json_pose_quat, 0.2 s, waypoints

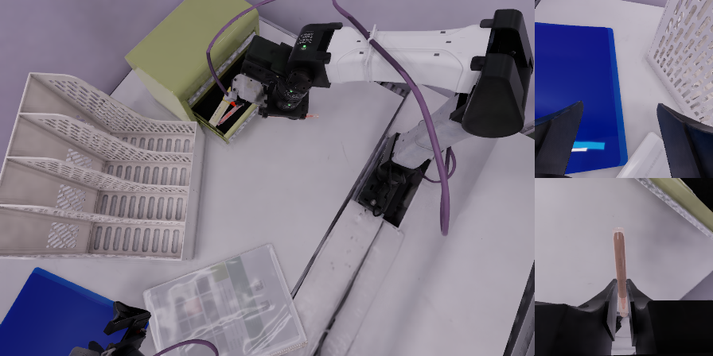R 275 -276 117, 22 -3 -97, 47 -87 14, 11. L 359 320 96, 98 2 -19, 5 -99 12, 87. Camera 150 21 736, 14 -21 -97, -85 -53 -1
{"right": {"position": [0.275, -0.276, 0.117], "rotation": [0.045, 0.962, 0.250, 0.104], "gripper": 0.011}, "left": {"position": [0.359, 0.320, 0.096], "rotation": [0.032, 0.770, 0.058, 0.634], "gripper": 0.087}}

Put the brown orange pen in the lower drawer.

{"right": {"position": [0.338, -0.291, 0.141], "rotation": [0.031, 0.857, 0.508, 0.077], "gripper": 0.000}, "left": {"rotation": [0.032, 0.770, 0.057, 0.635]}}
